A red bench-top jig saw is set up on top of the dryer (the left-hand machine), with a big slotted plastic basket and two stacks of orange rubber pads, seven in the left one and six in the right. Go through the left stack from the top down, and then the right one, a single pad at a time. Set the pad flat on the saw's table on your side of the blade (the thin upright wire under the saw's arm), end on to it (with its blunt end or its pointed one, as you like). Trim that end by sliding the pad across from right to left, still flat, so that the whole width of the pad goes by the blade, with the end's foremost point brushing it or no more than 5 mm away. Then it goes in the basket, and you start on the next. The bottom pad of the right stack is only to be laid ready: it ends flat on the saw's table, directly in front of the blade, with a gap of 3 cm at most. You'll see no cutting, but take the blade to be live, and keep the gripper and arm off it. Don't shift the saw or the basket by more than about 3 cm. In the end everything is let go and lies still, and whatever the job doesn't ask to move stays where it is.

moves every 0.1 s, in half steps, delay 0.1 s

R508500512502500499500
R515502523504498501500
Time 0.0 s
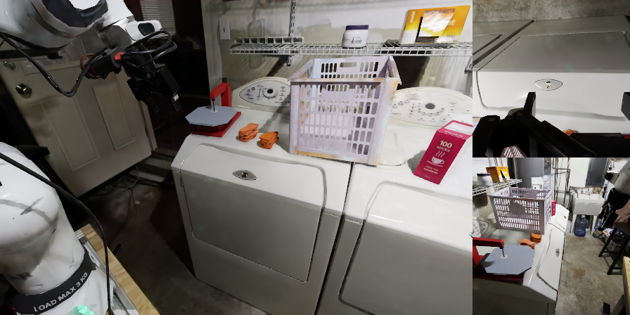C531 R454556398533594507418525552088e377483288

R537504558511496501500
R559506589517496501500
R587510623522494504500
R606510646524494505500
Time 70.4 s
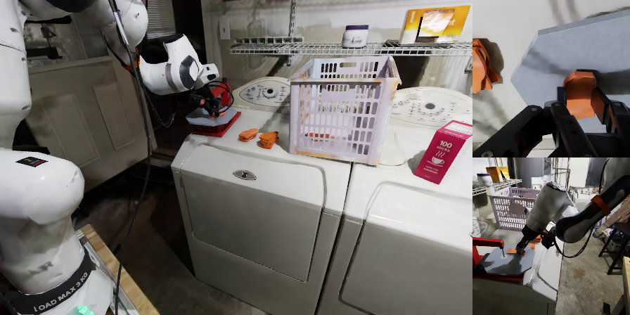C531 R474591488526587541416500554033e421485365

R512492513507502494490
R510494514507502496490
R509496510505502496490
R505498509
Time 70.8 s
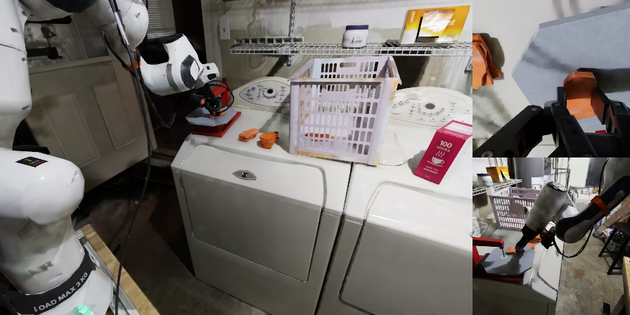C531 R475590489528586542416500555033e421485365

R502500506
hold
hold
hold
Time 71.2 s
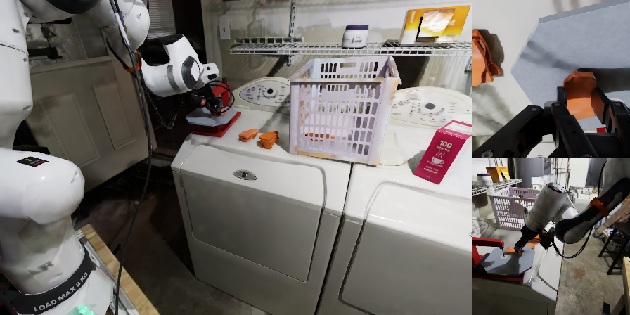C531 R476590490529586543417500555033e421486366

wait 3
R498502492500496500490
R496504487500492500490
R494504487500492500490
R494506485500492500490
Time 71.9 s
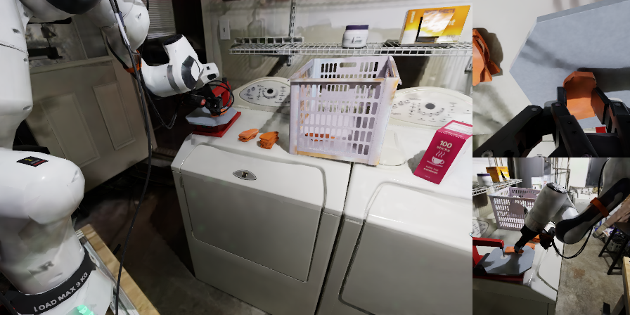C531 R476590490529585544416500555033e421486366

R492506486500494500490
R492504488
R492504488
R492504488
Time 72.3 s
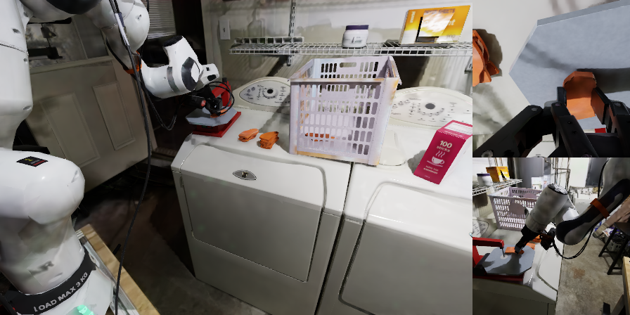C531 R475590490529585544416500554033e421486366

R490504488
R490504488498494501490
R490504488498494501490
R489504491498494501490
R489504491498494501490
R489504491
R493500491
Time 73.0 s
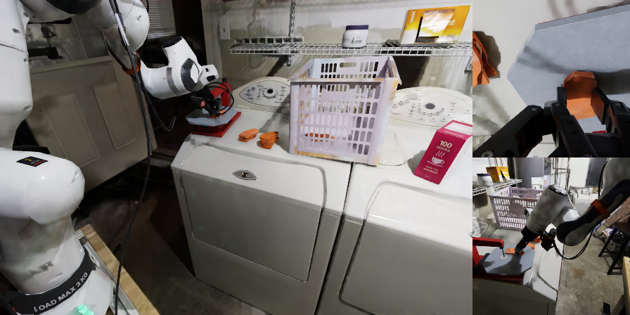C531 R474591490528585544415501553033e421486366

R496498493
R496498493
R493498491
R493500491
R491500492
R484502494
R479504498501496502490
R471504500
